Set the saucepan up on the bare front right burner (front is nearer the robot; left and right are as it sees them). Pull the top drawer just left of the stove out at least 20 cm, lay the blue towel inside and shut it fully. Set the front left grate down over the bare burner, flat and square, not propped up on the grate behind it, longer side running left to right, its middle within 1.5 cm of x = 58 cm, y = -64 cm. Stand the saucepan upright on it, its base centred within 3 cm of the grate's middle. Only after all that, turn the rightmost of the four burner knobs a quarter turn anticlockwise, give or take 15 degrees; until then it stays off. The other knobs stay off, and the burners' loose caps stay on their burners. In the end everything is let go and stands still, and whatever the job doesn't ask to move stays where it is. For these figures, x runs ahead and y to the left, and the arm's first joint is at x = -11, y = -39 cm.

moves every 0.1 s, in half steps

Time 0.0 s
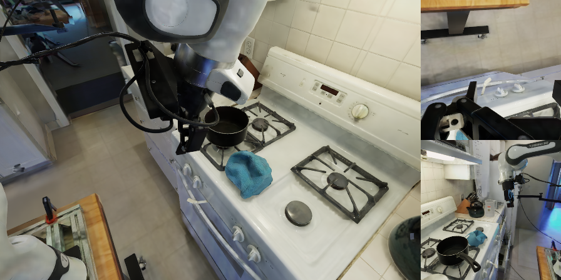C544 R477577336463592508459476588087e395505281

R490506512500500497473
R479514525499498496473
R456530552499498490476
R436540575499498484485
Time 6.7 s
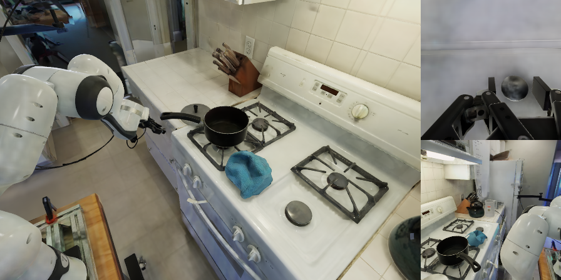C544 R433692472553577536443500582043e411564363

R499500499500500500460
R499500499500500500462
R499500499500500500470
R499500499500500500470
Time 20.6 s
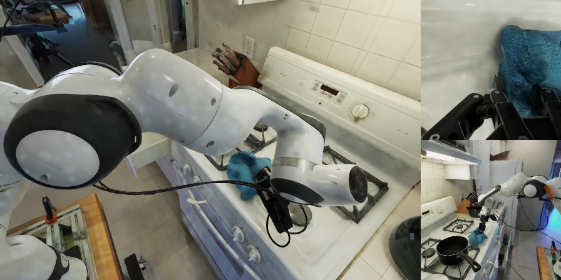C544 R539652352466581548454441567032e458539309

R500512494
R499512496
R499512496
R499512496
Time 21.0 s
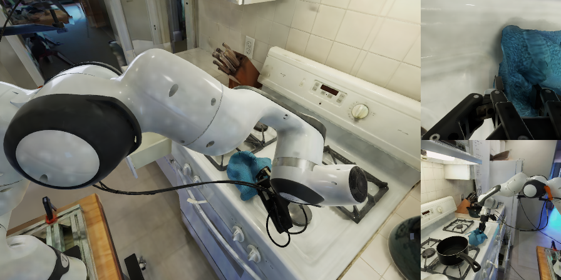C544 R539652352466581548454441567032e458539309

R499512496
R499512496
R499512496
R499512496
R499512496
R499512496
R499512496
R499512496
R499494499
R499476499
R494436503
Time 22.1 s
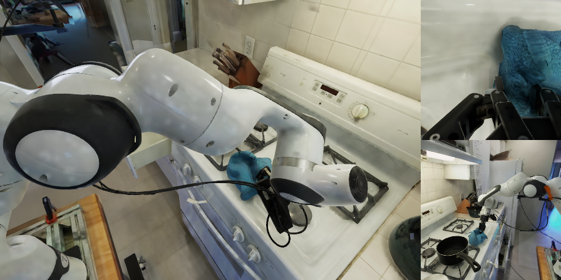C544 R539651352467581548454441566030e457538309

R491396505
R480350508493500498473
R471318510487500495475
R460314510482500492475
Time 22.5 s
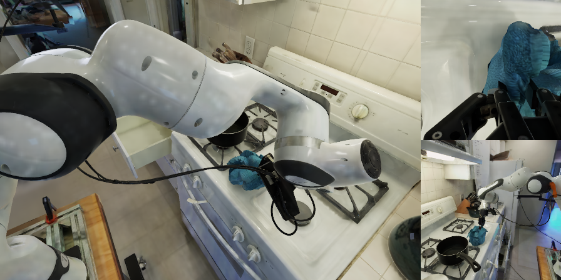C544 R540638353468583546452444567025e453533308

R452324510479502489475
R453364506482502492490
R458400502486504494490
R469442496492504500490
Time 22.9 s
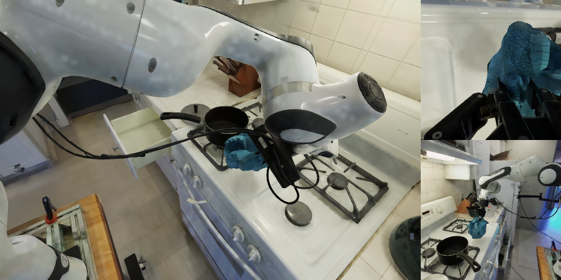C544 R535615355474589538448454572025e441522306

R482470492496504501490
R490486493
R495488494
R497486497
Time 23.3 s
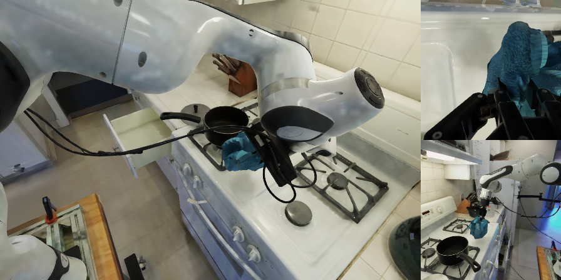C544 R533614354473589537449454573025e439520305

R499482499
R497482500
R499484501
R497490500
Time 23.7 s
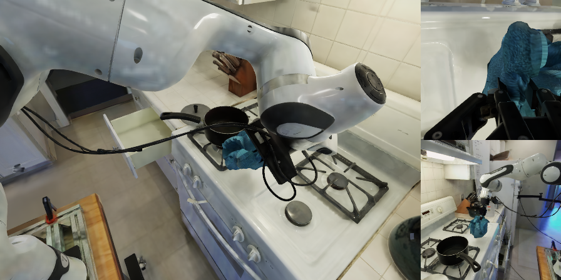C544 R533612354474589537449455573025e438520305

R497496500
hold
hold
hold
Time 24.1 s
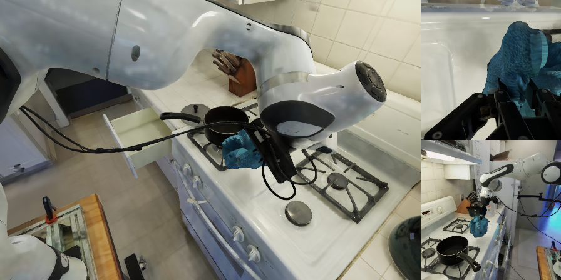C544 R533612354474589537450455574025e438519305

hold
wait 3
R490490504
R476478506499500499490
R447452514
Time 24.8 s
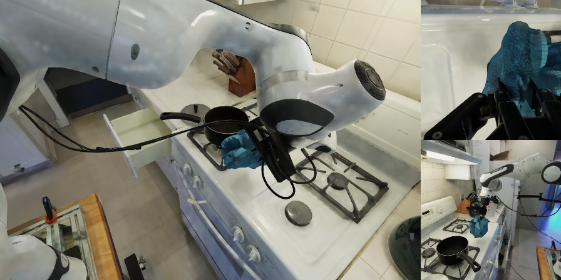C544 R532611355474589536450455574025e436518305

R420426520497500497490
R386400528
R363386533497500497490
R343394546
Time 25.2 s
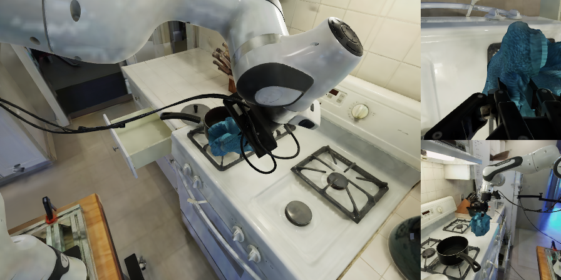C544 R522600359474590534449457575025e428513301

R333410559
R328444574
R333470586
R343494593500502494490
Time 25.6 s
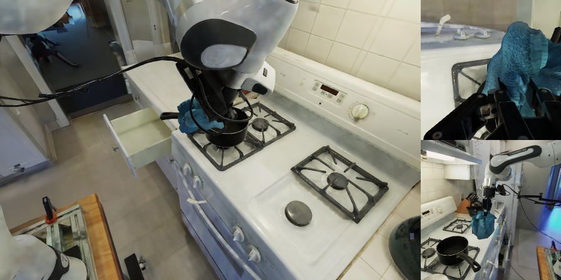C544 R494588372472590533449457574025e410507292

R350504598502504493490
R353508600502504493490
R354506599502504493490
R356502601503504494490
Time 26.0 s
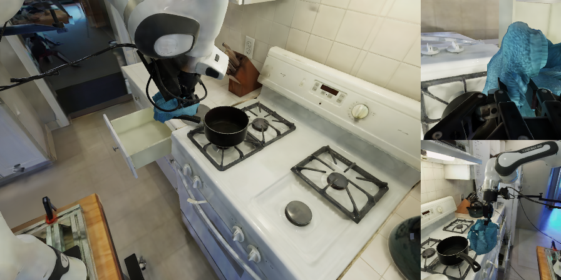C544 R474588386473591531448459575025e402505289

R358500601504504496490
R360498605507506496490
R361498606509506497490
R364510609507506499490
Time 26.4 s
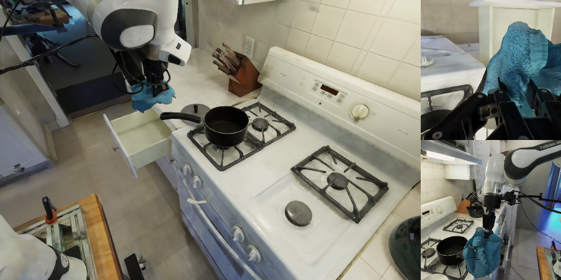C544 R452589402475592531447460575025e397505288

R367522612507504499490
R379548614503504497490
R389572618500504497490
R410602620496504496490
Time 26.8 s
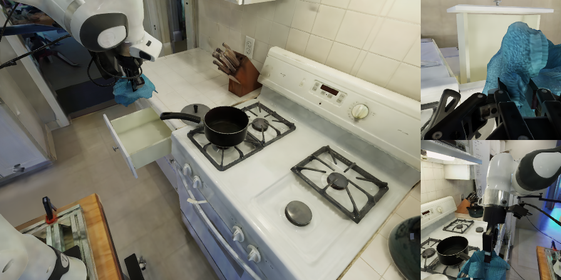C544 R431593418476592531447461575025e396505292

R426622620493504496490
R440636620492504494490
R447640624492502494490
R450642627493502493490
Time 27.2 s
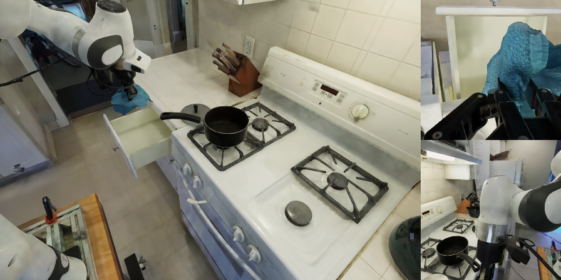C544 R417614433481595525446468578025e402509309

R450644627493502493490
R450650622492502494490
R453654616493502496490
R462664602
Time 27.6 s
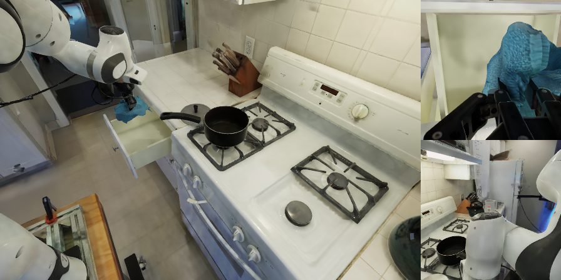C544 R409636446485597520444475579025e408518329

R473672588
R487676568
R496676551
R503654535506502500490
